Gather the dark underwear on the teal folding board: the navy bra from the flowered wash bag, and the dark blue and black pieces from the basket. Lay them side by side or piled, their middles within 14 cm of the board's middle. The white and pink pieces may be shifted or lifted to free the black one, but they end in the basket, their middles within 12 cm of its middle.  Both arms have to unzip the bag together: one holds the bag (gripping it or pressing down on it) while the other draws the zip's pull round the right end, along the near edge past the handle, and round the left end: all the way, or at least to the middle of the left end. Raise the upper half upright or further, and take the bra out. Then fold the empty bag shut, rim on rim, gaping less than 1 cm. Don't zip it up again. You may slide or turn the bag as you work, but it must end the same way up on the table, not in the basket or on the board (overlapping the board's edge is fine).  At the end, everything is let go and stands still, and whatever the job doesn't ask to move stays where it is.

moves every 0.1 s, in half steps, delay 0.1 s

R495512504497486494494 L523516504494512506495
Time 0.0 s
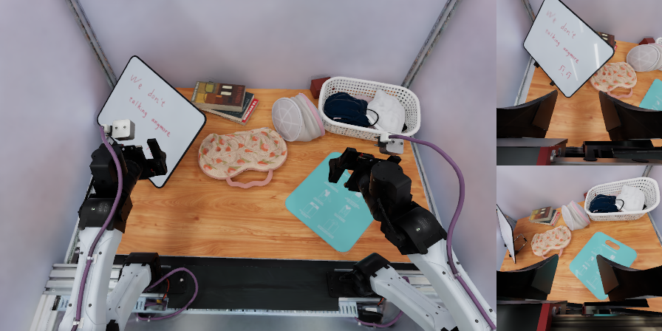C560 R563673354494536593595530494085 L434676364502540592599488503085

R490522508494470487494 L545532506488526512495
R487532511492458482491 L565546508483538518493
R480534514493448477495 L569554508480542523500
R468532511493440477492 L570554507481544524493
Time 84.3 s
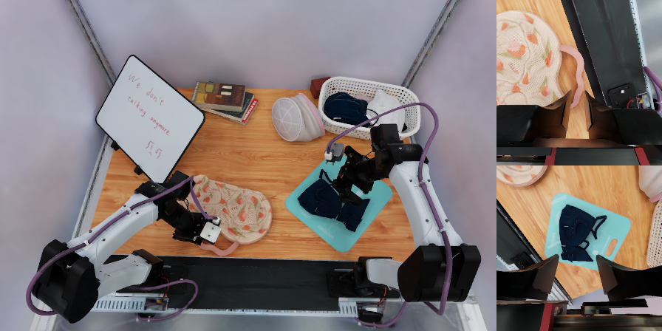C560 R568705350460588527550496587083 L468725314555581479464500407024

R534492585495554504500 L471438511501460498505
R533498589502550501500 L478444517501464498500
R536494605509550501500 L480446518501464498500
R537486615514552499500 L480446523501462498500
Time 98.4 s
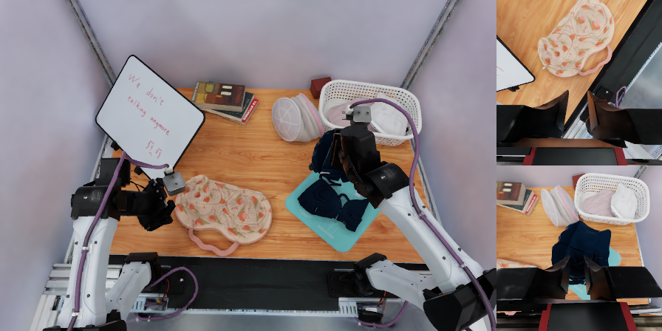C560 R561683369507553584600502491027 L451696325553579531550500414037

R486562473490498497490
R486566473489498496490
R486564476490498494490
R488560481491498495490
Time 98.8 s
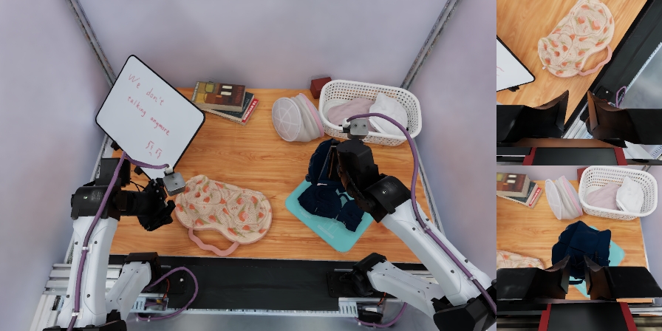C560 R559686363504554584600503493027 L451696325553579531550500414037

R492556486491500495490
R493554491490500494490
R493552491490500494490
R492552490490500494490
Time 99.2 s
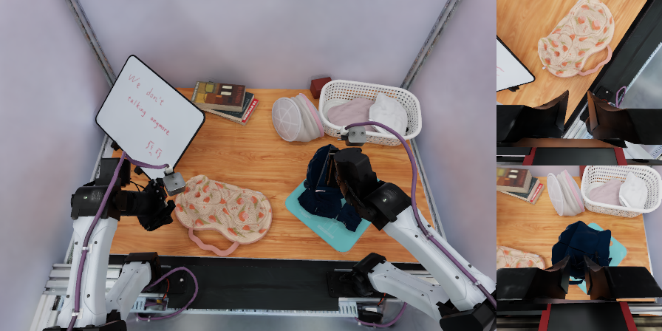C560 R558688360502554584600504495027 L451696325553579531550500414037

R492554490491498492490
R494552494491500492490
R497548501491500492490
R498546503491502492490
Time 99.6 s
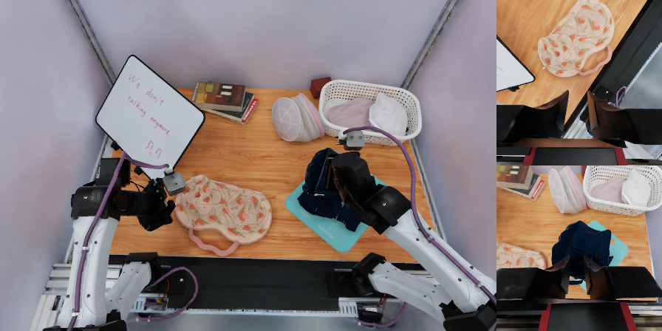C560 R557689357501554584600504496027 L451696325553579531550500414037

R499544506491502492490
R499544506491502492490
R497544505492500493490
R497540505492500493490
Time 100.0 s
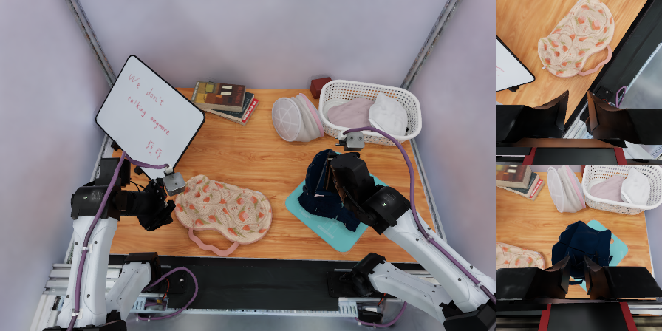C560 R557690357503555583600502495027 L451696325553579531550500414037

R496524507
R493504508
R493494508
R497494505
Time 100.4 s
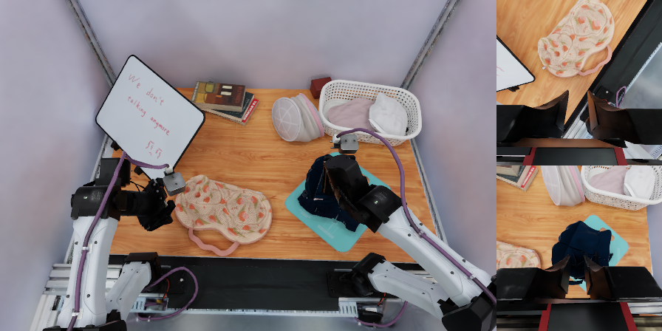C560 R557695357504558581600499495027 L451696325553579531550500414037

R499496502
hold
hold
hold
